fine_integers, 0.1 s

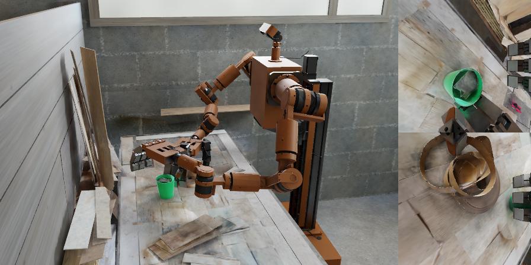R 408 175 25, -20 -1 -98, -95 -24 20, 114, tips -129 -32 146, -224 -160 110, -202 -193 106, -174 -219 94. L 543 309 107, -11 -1 -99, 99 -8 -11, 115, tips -133 41 141, -208 171 111, -183 202 108, -153 225 98. Camera 564 1836 851, -10 -93 -34, -99 11 0
40802,17536,2470,23604,-18550,-2287,11400,-12870,-3229,14618,-22387,-16022,11027,-20246,-19342,10635,-17380,-21865,9449,54317,30918,10677,-22574,-20866,1347,11483,-13256,4113,14123,-20787,17076,11055,-18329,20151,10830,-15279,22460,9788

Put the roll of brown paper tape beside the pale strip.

40760,17534,2158,23364,-18877,-2157,11400,-12842,-3238,14619,-22392,-16025,11020,-20268,-19355,10612,-17387,-21869,9442,54322,30925,10670,-22586,-20839,1373,11451,-13288,4127,14108,-20729,17032,11097,-18295,20122,10853,-15241,22426,9817
